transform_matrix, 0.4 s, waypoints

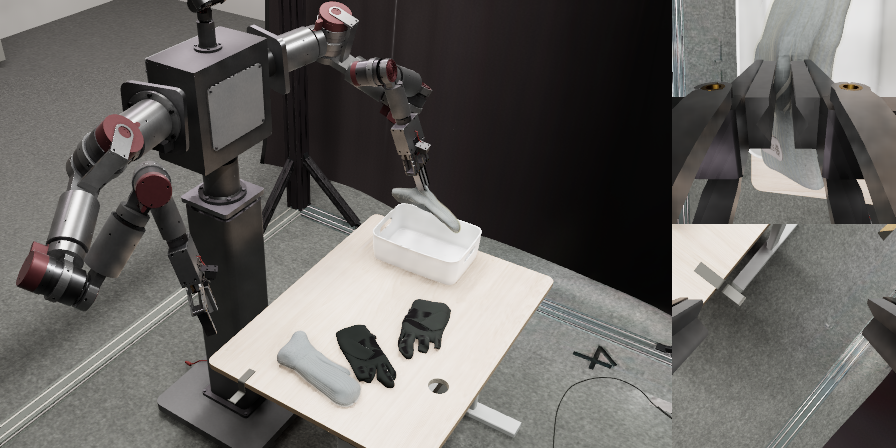R 322 -456 244, 32 3 -95, 63 -75 19, 82. L 407 317 233, 26 17 -95, 2 -99 -17, 8. Camera 1203 -1302 1317, -46 69 -56, 83 56 0
right matrix: 0.705 0.632 0.322 0.322 0.658 -0.752 0.034 -0.456 0.264 0.188 -0.946 0.244; gripper: 0.082
left matrix: 0.965 0.021 0.260 0.407 -0.023 -0.985 0.168 0.317 0.260 -0.168 -0.951 0.233; gripper: 0.008

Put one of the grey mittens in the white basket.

right matrix: 0.705 0.633 0.320 0.320 0.660 -0.751 0.034 -0.456 0.262 0.187 -0.947 0.243
left matrix: 0.965 0.019 0.262 0.411 -0.028 -0.984 0.174 0.312 0.261 -0.175 -0.949 0.121; gripper: 0.000
